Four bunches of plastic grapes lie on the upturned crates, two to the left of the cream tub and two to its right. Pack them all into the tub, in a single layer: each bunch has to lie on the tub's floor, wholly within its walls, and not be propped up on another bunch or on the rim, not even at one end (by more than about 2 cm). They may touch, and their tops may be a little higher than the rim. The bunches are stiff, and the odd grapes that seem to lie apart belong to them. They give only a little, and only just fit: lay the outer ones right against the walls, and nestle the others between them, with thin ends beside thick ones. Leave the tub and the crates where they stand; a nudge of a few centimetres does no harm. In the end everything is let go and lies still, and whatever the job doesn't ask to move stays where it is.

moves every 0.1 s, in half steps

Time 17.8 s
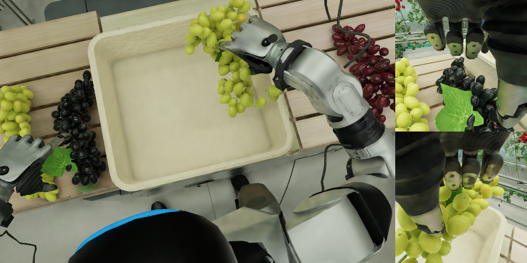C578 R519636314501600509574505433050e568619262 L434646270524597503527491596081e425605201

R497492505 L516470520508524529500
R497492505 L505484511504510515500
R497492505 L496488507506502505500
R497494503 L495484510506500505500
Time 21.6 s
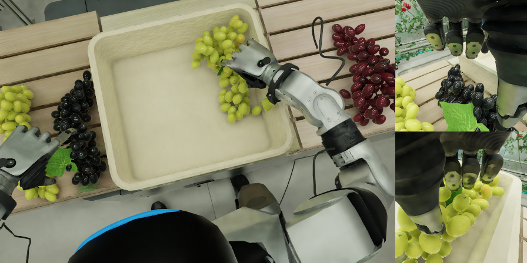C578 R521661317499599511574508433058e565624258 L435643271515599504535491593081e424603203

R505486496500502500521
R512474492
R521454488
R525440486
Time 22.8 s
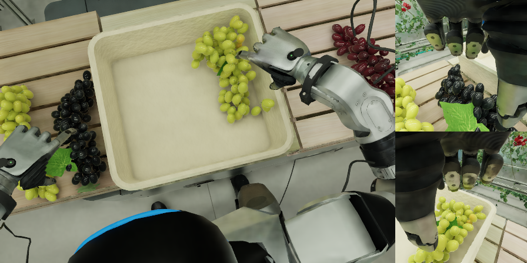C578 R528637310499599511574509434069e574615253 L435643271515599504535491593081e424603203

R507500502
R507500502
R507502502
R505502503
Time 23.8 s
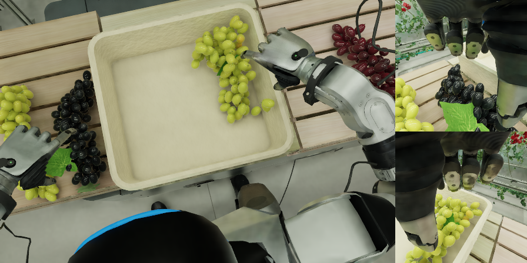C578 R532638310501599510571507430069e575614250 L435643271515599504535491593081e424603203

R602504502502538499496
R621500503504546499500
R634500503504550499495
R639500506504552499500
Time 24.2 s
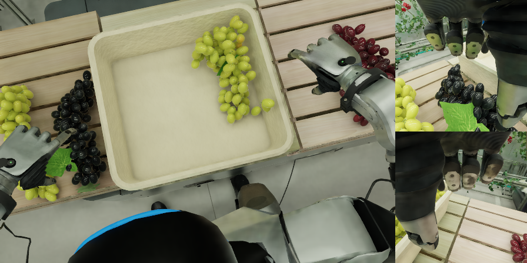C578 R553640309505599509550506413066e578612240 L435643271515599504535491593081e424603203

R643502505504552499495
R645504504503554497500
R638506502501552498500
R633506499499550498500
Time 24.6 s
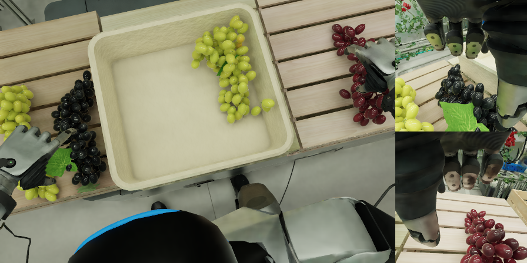C578 R577641310508599508521506402061e578610237 L435643271515599504535491593081e424603203

R612506499499542498500
R593504498499534498500
R572504498499526498500
R558500498501520498500
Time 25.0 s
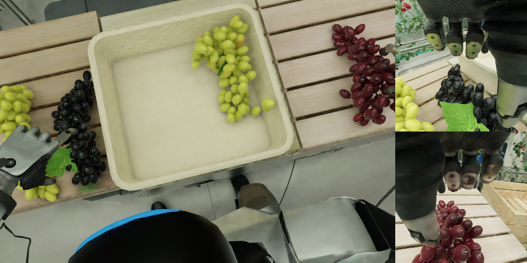C578 R592642310510599505502505400061e579609237 L435643271515599504535491593081e424603203

R535498498501512498500
R518498499501506498500
R508496500
R506496500
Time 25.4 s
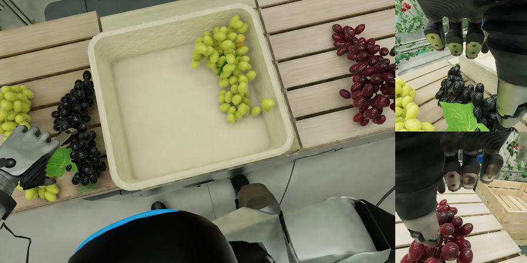C578 R594642309511599505499505400061e579609238 L435643271515599504535491593081e424603203

R504496501
R504496501
R504498501
hold
hold
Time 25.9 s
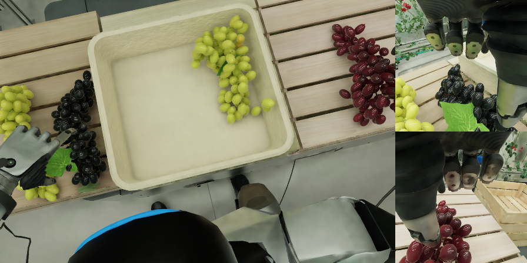C578 R595642310511599505498506400061e579609238 L435643271515599504535491593081e424603203

hold
hold
R500514515
R501530531
R499546532
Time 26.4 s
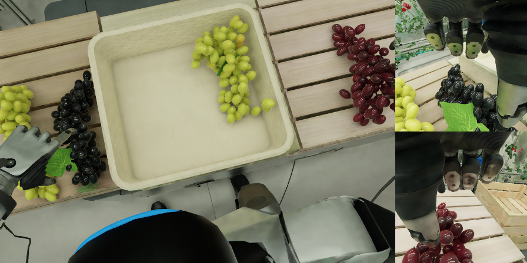C578 R595644314511599507498507400061e579610241 L435643271515599504535491593081e424603203

R501556518494502502500
R502554506
R501546502
R499540496
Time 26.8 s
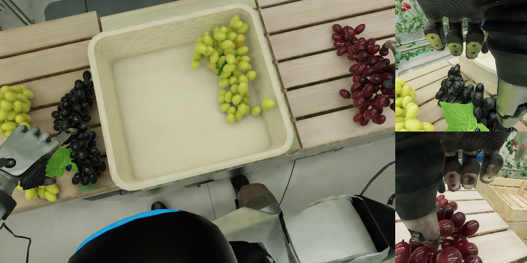C578 R596651316511599505497506400061e577612245 L435643271515599504535491593081e424603203

R497532497
R495526497
R495520497
R493514498
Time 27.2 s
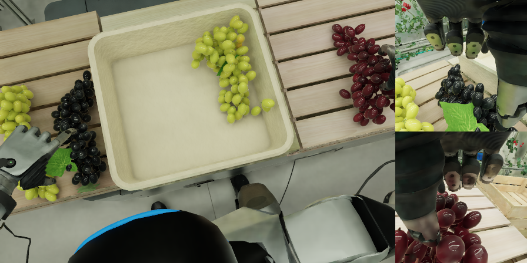C578 R596655316511599505497505400061e577613246 L435643271515599504535491593081e424603203

R493510498
R494508500
R494506500
R496506499
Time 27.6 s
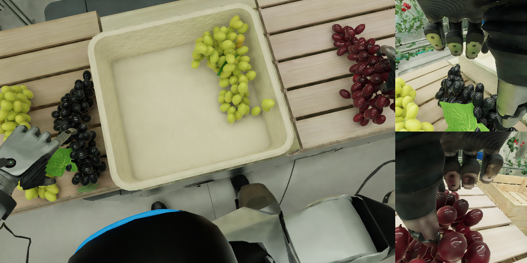C578 R596655315511599505497505400061e577613246 L435643271515599504535491593081e424603203

R496504499
hold
hold
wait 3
R499498502
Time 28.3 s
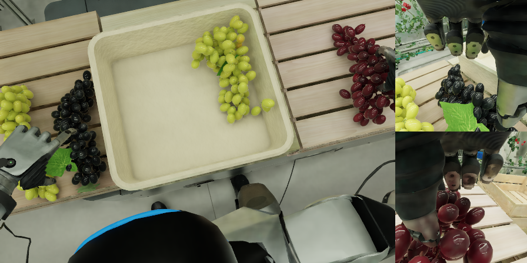C578 R595656315510599504497505400061e577614246 L435643271515599504535491593081e424603203

R499498502500500500460
R498500501500500500460
R500500500499500498466
R502500499499500498473
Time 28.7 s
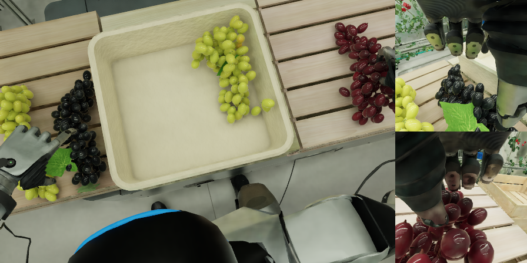C578 R595656316510599505498505400030e577614246 L435643271515599504535491593081e424603203

R502500499499500498473
R502500499500500500474
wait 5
R496474499498502501490
R489450499
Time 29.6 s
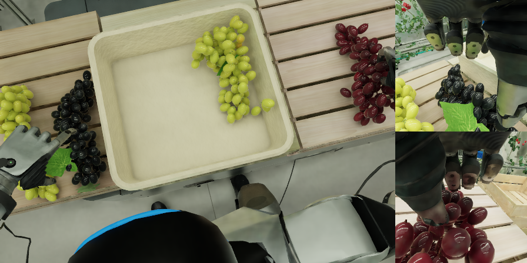C578 R595655315511599502497503400029e577613245 L435643271515599504535491593081e424603203

R471410500500498500490
R456380506504494501490
R430364501505484503490
R413366494506478505490
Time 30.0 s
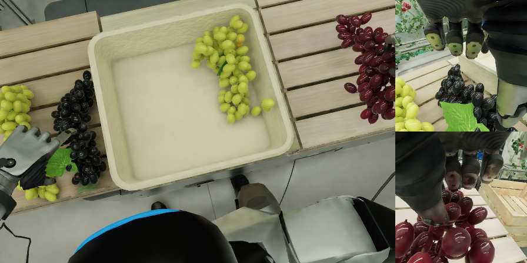C578 R587637313512599500502500400029e579608242 L435643271515599504535491593080e424603203

R388384486506470507490
R372398483508466506490
R358428476508462506490
R354450471506458507490
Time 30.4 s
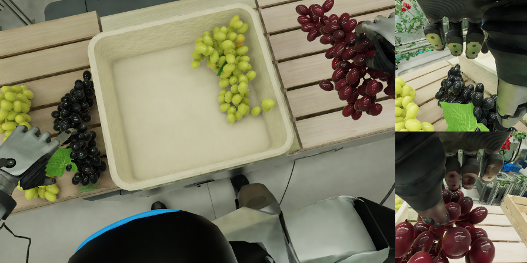C578 R565621310509599505523503403028e580605242 L435643271515599504535491593080e424603203

R349474473504454507490
R347490473500450508490
R345502474497448511490
R347508475493446512490
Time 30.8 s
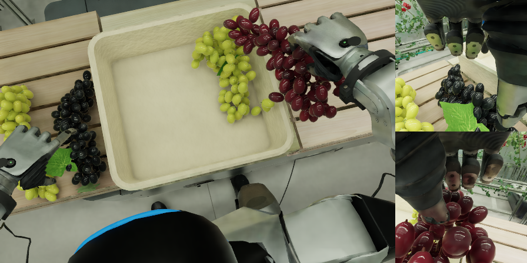C578 R538619306503600508552505415027e579605249 L435643271515599504535491593080e424603203

R355516479491450513490
R362526482489454513490
R390540486490470509490
R414548489491480507490
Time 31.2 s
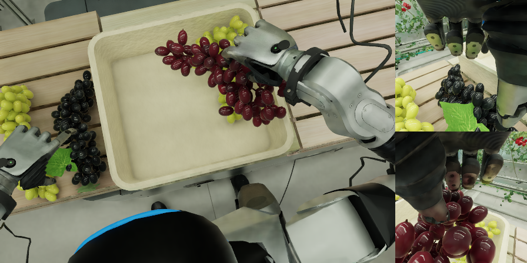C578 R517621303496600504571506430026e576603261 L435643271515599504535491593080e424603203

R447550497494492502490
R465546500
R484528502
R491508505
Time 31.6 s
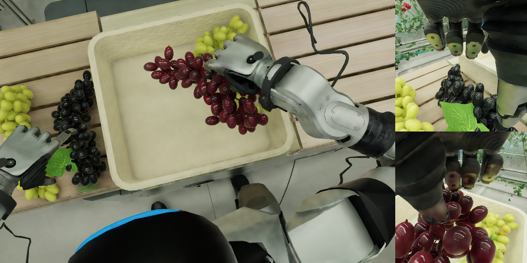C578 R510630302497600499574502432026e573606266 L435643271515599504535491593080e424603203

R493494506
R493492506
R493492506
R493492506
R495494504
